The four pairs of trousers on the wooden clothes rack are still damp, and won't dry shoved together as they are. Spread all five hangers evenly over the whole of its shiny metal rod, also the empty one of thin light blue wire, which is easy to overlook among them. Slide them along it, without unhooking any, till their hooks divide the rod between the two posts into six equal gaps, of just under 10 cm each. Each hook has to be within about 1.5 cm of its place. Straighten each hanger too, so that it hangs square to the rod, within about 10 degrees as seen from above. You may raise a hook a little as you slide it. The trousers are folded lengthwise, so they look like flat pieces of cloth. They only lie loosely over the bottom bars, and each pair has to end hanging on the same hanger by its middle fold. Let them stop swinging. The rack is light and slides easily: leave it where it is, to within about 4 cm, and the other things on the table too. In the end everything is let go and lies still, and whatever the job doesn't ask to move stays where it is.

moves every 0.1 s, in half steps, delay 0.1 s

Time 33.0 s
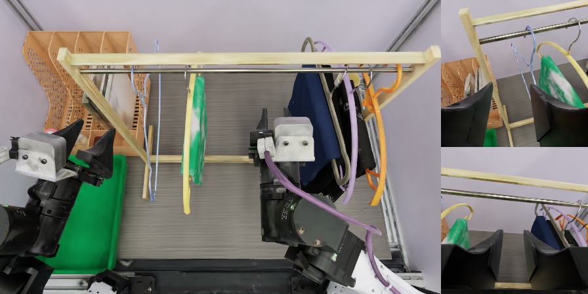C568 R522604307502487599599486496030 L444606301524494597597510477049

R574522504493506487500
R581530505493508485500
R569528506493506487500
R558526503493504490500
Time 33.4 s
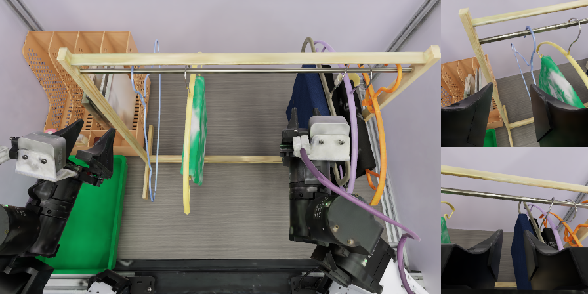C568 R535604307506487599598483492030 L444606301524494597597510477049

R545524505493502490500
R541530509493504490500
R536532509491502492500
R530528506493502493500
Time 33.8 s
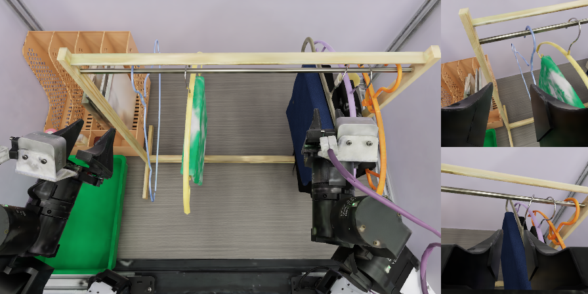C568 R542604307508488599597480490030 L444606301524494597597510477049

R523524505493502496500
R520524505493502496500
R520526505493502496500
R521526507493502496500
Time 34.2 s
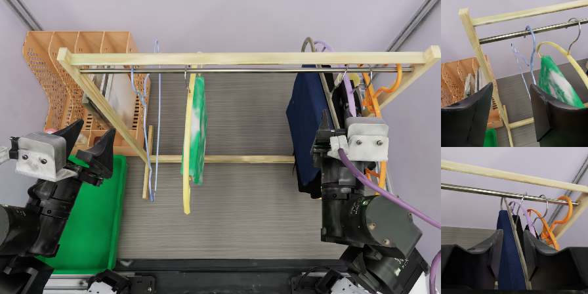C568 R545604307508488599597478490030 L444606301524494597597510477049

R523524505494502497500
R518522504
R511522505
R506522506
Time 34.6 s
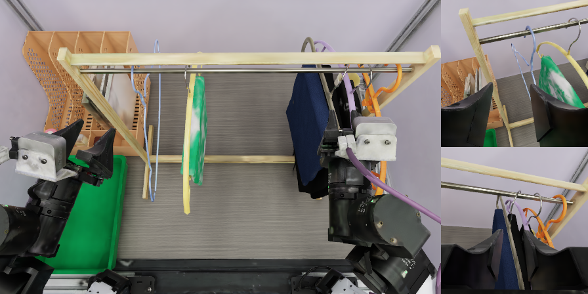C568 R548604306508489599597478489030 L444606301524494597597510477049

R503522508
R504522507496502499500
R504522507496504499500
R504520507
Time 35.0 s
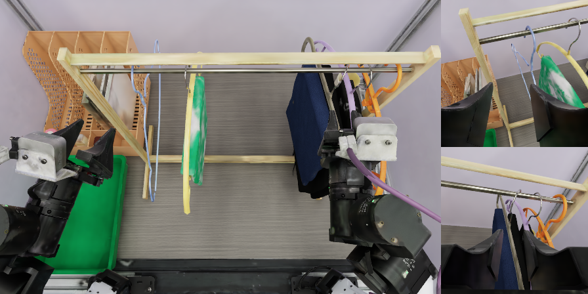C568 R548606307508490599597477490030 L444606301524494597597510477049

R503508503
R504502501
hold
hold
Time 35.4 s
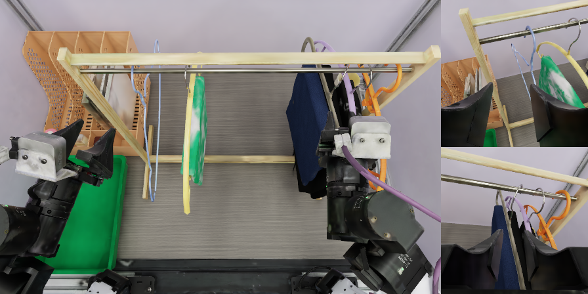C568 R548607307509491599597477489030 L444606301524494597597510477049

R503502508
R505504518
R504510542
R498516565
R489522584
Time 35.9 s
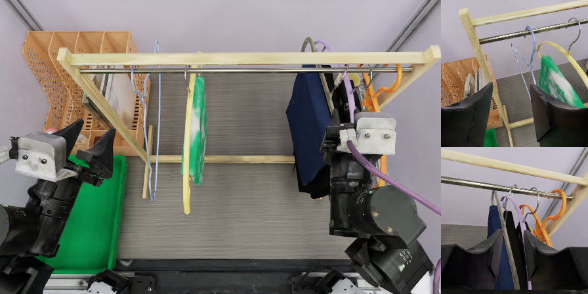C568 R552608311512490599596477486030 L444606301524494597597510477049

R481526595499492499500
R475520578500490500490
R476510560503490503490
R479494533507490504483
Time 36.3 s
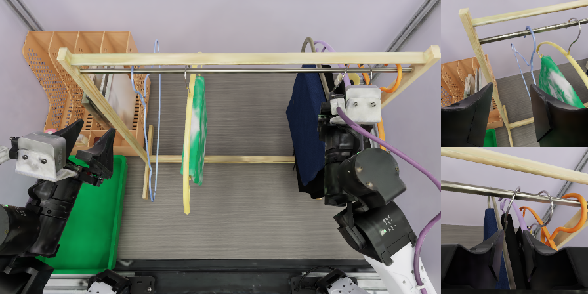C568 R552614323513494599596475486022 L444606301524494597597510477049

R485484516507492504490
R489486512507494504493
R489490509506496503500
R490490510506498503500
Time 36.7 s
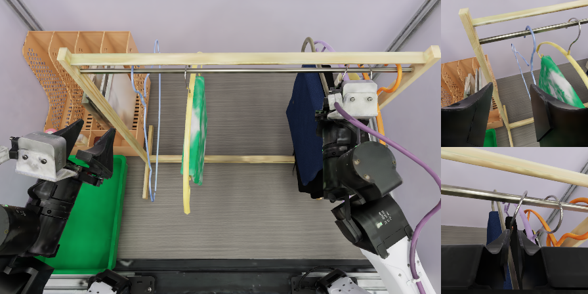C568 R551613324510493599596476489012 L444606301524494597597510477049

R492490509
R492494509
R493496507
R494496503
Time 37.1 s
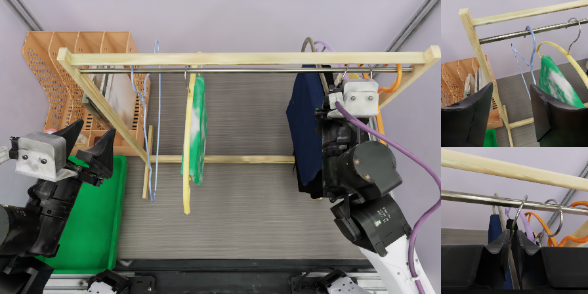C568 R550612325510491599597477489012 L444606301524494597597510477049

R497496500
R500496497
R501494499500500500488
R501496499500500500488
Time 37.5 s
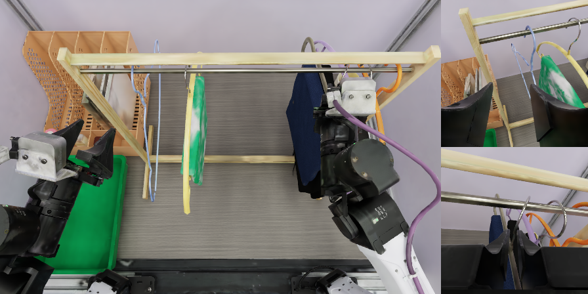C568 R550612325510491599597478489007 L444607301524494597597510477049

R501496499500500500494
hold
R501496499
R501496499
R494486497
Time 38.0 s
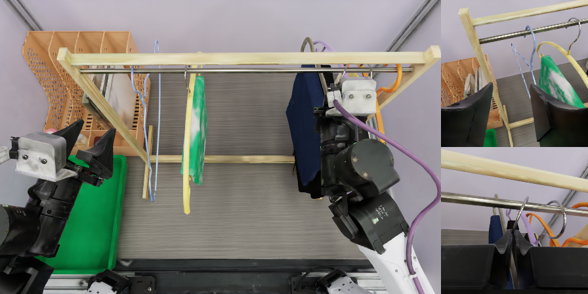C568 R550612325510491599597477489005 L444607301524494597597510477049

R484476499
R466474498
R448472494504502501496
R429474490506504503496
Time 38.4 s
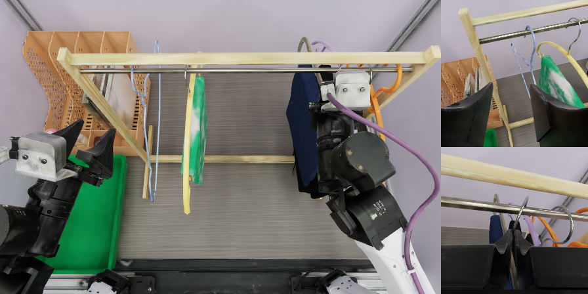C568 R545612327508494599597476491005 L444607301524494597597510477049

R422476489506508503496
R422476489509512503496
R425476489509514503496
R452474490509514503496
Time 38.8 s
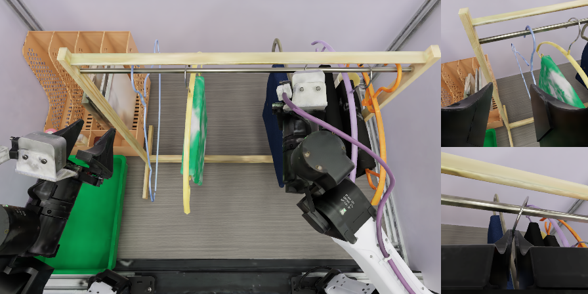C568 R529612326507494600596475491005 L444607301524494597597510477049

R453474491507514504496
R449474490509514505496
R455474490507512504496
R446476487509510505496
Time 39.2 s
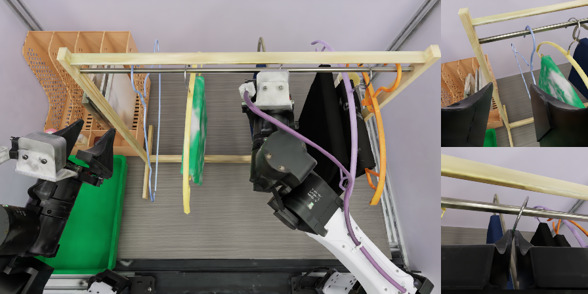C568 R518612327512494599596474487005 L444607301524494597597510477049

R453476488507510504496
R459474488509510505496
R462478488507508504496
R471480486506506506496
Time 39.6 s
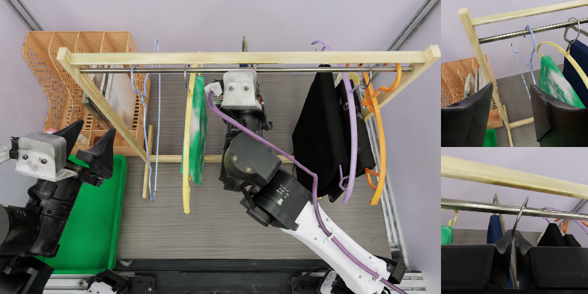C568 R509612327514493599595474484005 L444607301524494597597510477049

R480482486506506506496
R484482488504506504496
R488484486504504504496
R490488487504502504496
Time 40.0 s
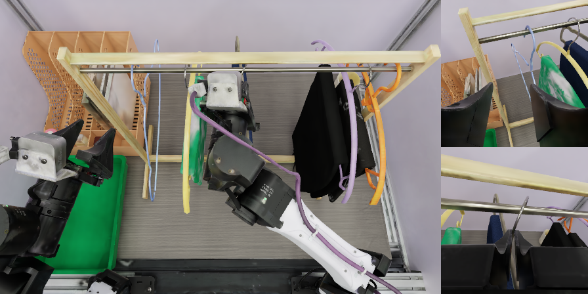C568 R506612327517492598595475482005 L444607301524494597597510477049

R493492487
R491496489
R488500489
R488500489
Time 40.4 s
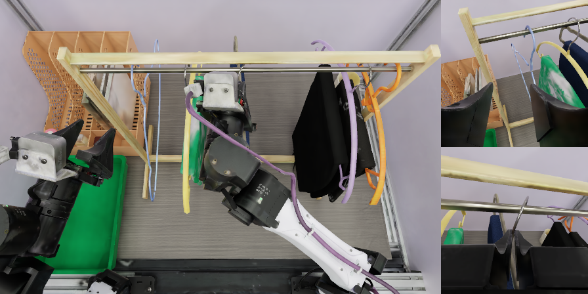C568 R505612326517492598595476481005 L444607301524494597597510477049

R490502490
R494498492
R494498492
R494498492
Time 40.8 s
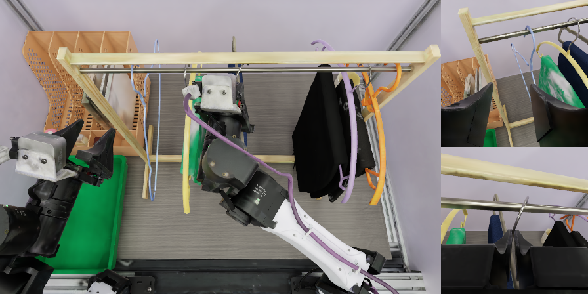C568 R504612326517492598595476481005 L444607301524494597597510477049

R496498493
R497498492
R498498493
R501498493
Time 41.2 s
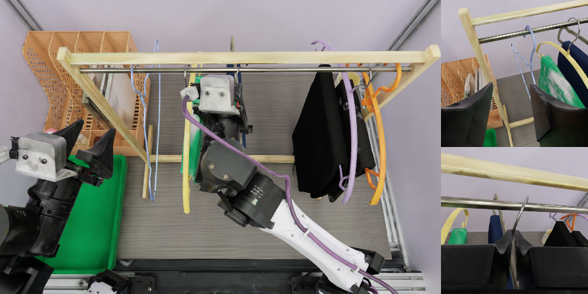C568 R503612326518491598596478481005 L444607301524494597597510477049

R503498494
R504498496
R506498497
R506498497
R506498497
R506498497
R506498497
R506498497
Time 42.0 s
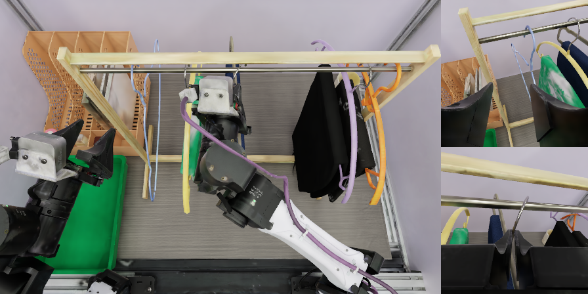C568 R503612325517491598595477481005 L444607301524494597597510477049

R504498499
hold
hold
hold
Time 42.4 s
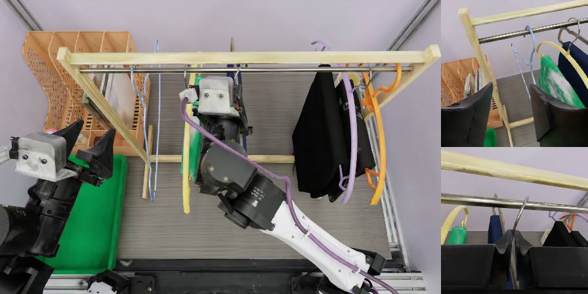C568 R503612325517491598595476481005 L444607301524494597597510477049

hold
R500498500501502501526
R501498501501502501526
R501498501501502501523
hold
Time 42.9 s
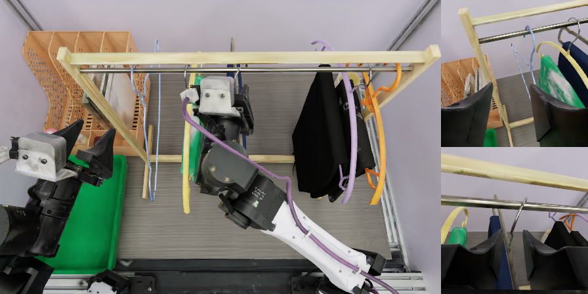C568 R504612325517490598596477481030 L444607301524494597597510477049

R497506503
R497508503
R497508503
R494504492499502496524
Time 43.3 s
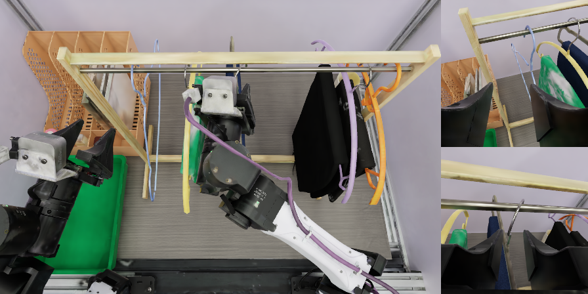C568 R504611325518490598596478480030 L444607301524494597597510477049

R493500482497500497524
R485492455497500497518
R483482431
R490480441
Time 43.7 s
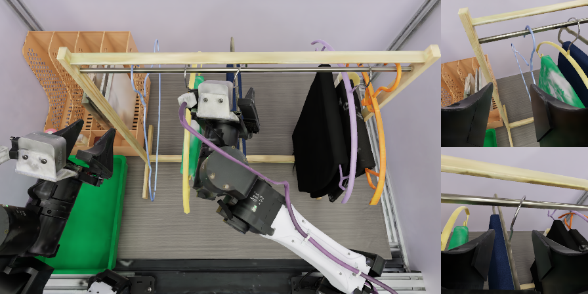C568 R501611320517491598595476481054 L444607301524494597597510477049

R521472437501500504500
R554468441502500507500
R561470445502498507500
R576472459502494513476
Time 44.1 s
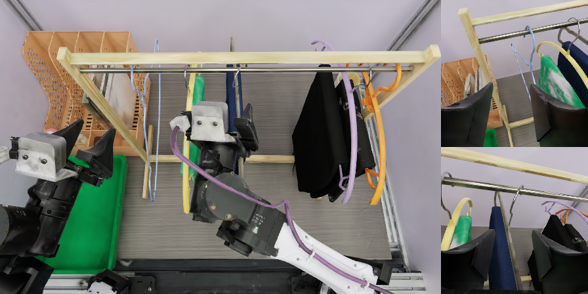C568 R505608311516491598596476482054 L444607301524494597597510477049

R580486480502492513476
R578508497497490509482
R575516511497486506500
R571520516496484507500
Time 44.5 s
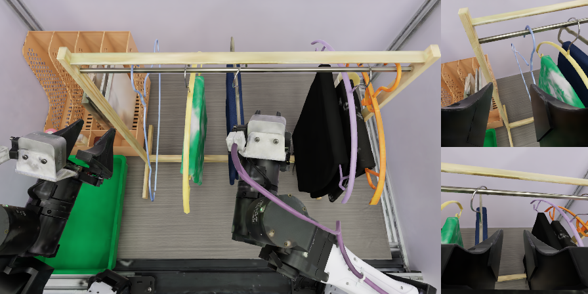C568 R520604306515490598597484484030 L444607301524494597597510477049

R564524514494480506500
R562524513496478507500
R561524512493478507500
R558526514493478507500
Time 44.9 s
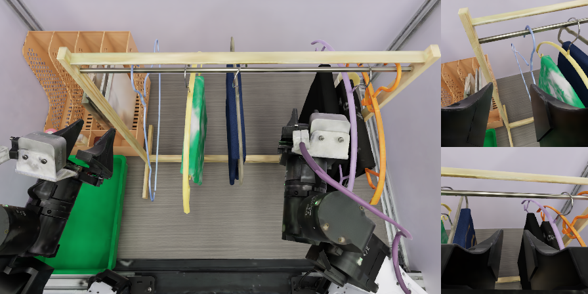C568 R535604307511490599599489488030 L444607301524494597597510477049

R557526513492476509500
R553532515490476507500
R547532515490476507500
R521530512492478506500
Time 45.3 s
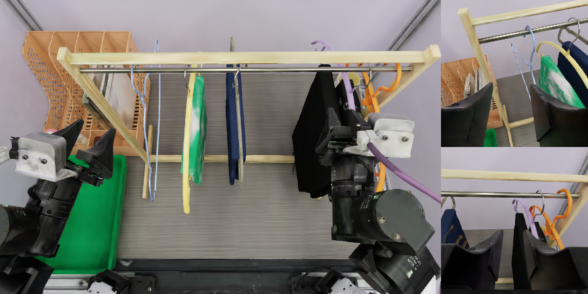C568 R551604307508491599599493492030 L444607301524494597597510477049

R510528513490478504500
R505528515490478504500
R509526517490480504500
R513524515492486506500
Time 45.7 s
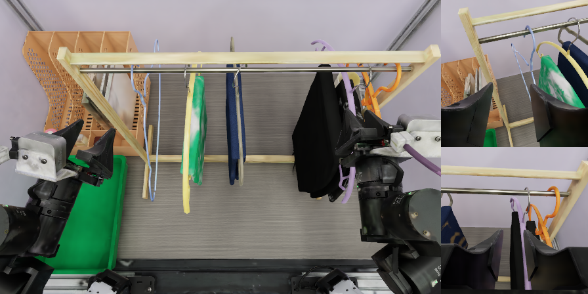C568 R557606308503492600600495497030 L444607301524494597597510477049

R504520510493484507500
R499516510493486507500
R500516511493488507500
R502516513492490506500
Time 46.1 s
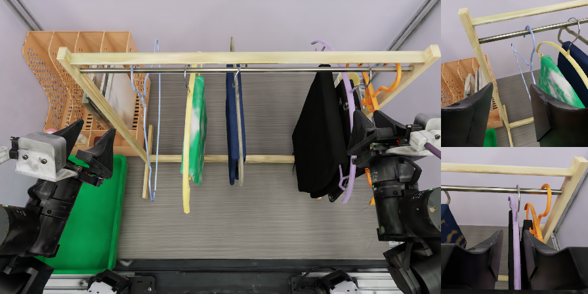C568 R559606308499493600600496501030 L444607301524494597597510477049

R506514511494492506500
R507512510494492506500
R502508507496492507500
R496508507496494507500
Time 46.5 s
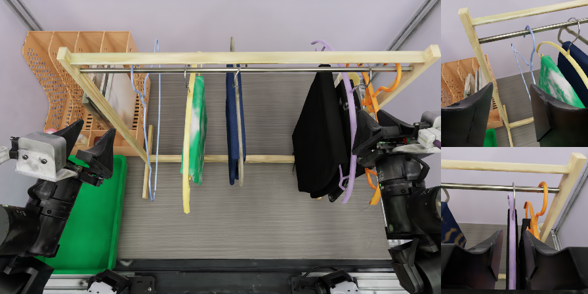C568 R562607308497494600600497503030 L444607301524494597597510477049

R492510509494494506500
R493510510496496504500
R495510511496498504500
R496508510496498504500
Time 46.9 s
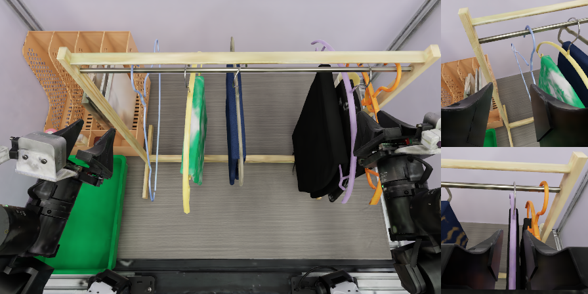C568 R561607308495494600600498505030 L444607301524494597597510477049

R497508511
R497508511
R499506510
R497502506
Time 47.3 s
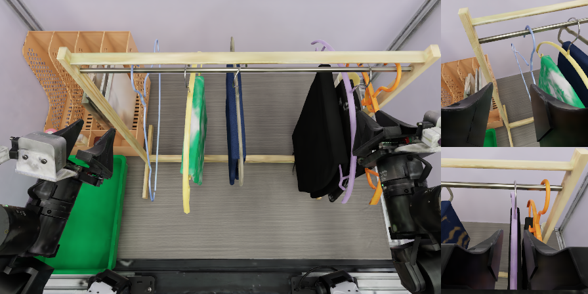C568 R561608309495496600600499505030 L444607301524494597597510477049

hold
R501494499
R503492497
R501492496
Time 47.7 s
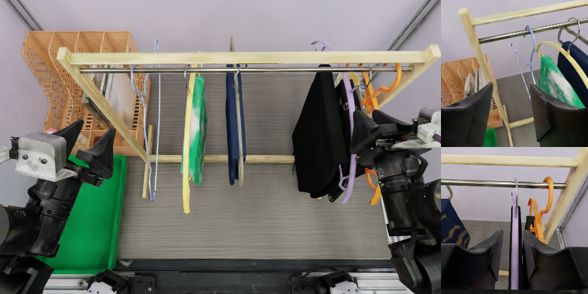C568 R561609309495497600600499505030 L444607301524494597597510477049

R501492496
R503492497
R501494499
R501496499
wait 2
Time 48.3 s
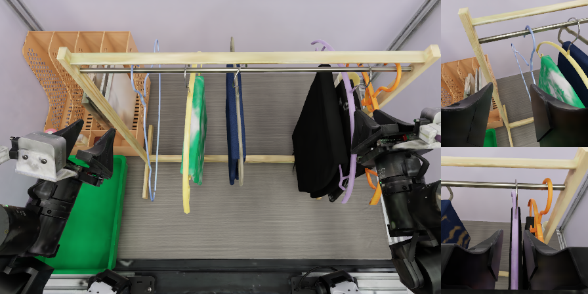C568 R561609309495497600600500505030 L444607301524494597597510477049

R500500508
R500502517
R499506544
R497510567
R495512584
R492512589
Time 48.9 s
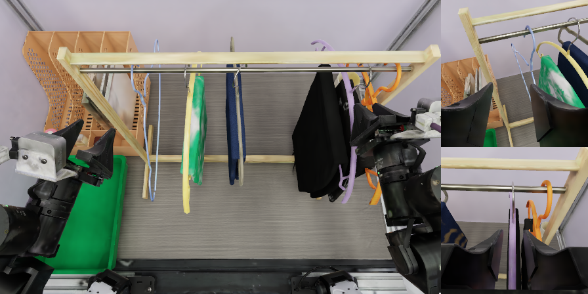C568 R562611317496499600600499504030 L444607301524494597597510477049

R493502568507496501490
R492490548509496503490
R495480523511496503484
R496480510510496501490
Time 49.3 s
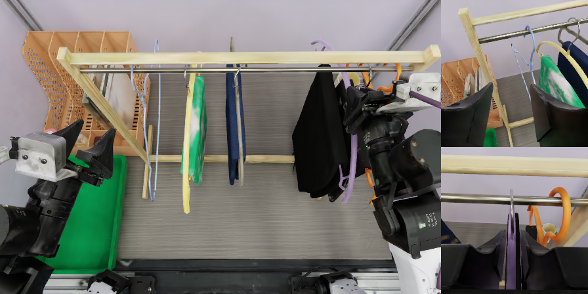C568 R561614326496500600600499504019 L444607301524494597597510477049

R496482504507498501493
R497486503506498503500
R497488503
R496492504
